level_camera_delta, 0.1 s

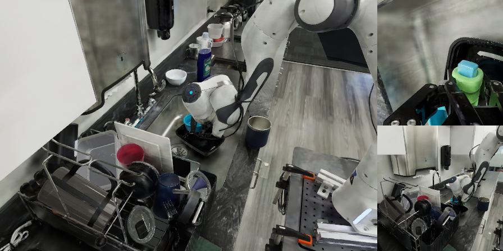R 113 719 852, 31 83 47, -51 56 -66, 32. Camera 705, 0 63 77, 100 0 0

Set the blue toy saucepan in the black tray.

R498535498500501500468
